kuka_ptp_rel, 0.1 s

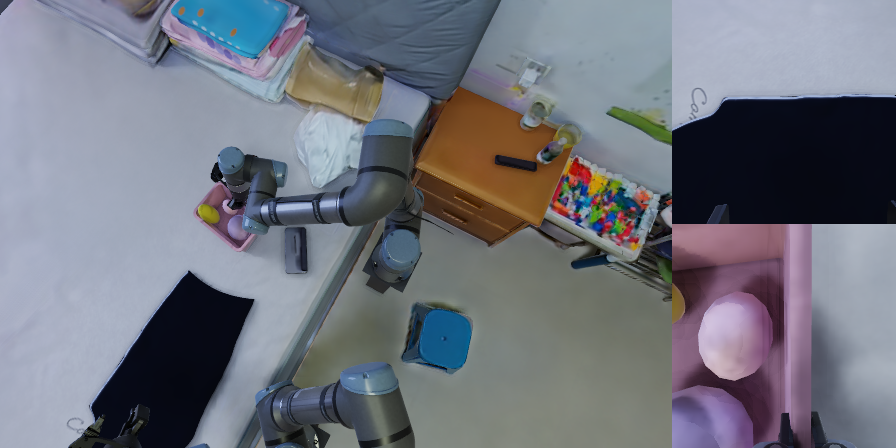R joints -70 -105 -111 -51 95 30, 544 -259 85, 1 10 -100, -17 -98 -10, 12. L joints -45 -53 -109 -86 70 43, 374 396 428, 49 1 -87, -2 -100 -2, 88. Camera 46 -6 1445, 13 -24 -96, -88 -48 0

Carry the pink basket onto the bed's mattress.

R: PTP_REL {A1 0.00, A2 -0.06, A3 -0.05, A4 0.10, A5 0.00, A6 0.00}
R: GRIP(0.3)
